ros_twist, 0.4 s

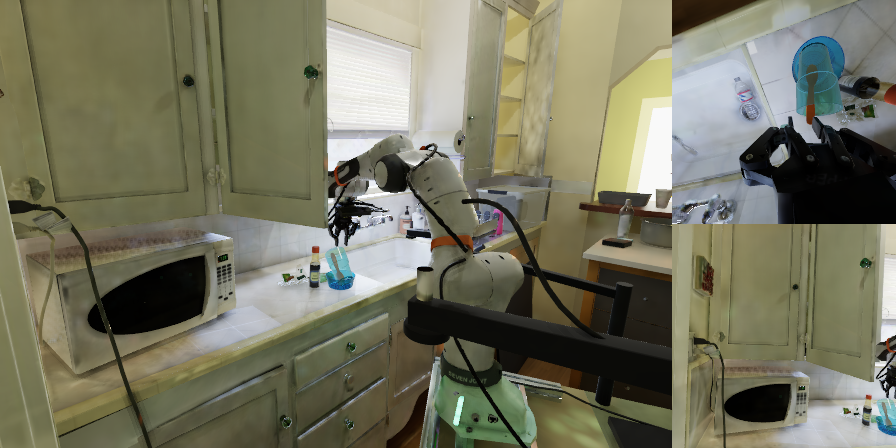R 521 -518 156, 8 -5 -100, 67 74 1, 40. Camera 8 795 549, 37 -90 -21, -93 -38 0

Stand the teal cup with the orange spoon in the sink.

twist: {linear: {x: -0.014, y: 0.009, z: -0.055}, angular: {x: 0.12, y: 0.13, z: 0.00}}
gripper: {position: 0.040}
